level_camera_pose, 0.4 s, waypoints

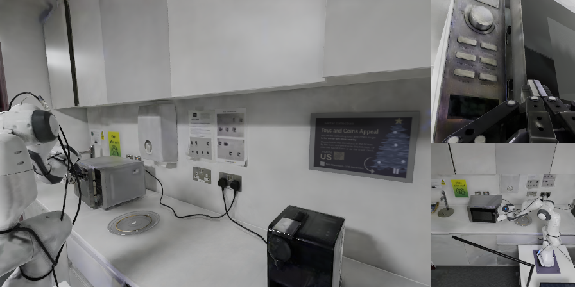R -760 352 1199, 13 68 72, -98 -1 18, 0. Camera 554, 0 13 99, 100 1 0
R310588550513568572402499518000

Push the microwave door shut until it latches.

R315585562515564575402500520000
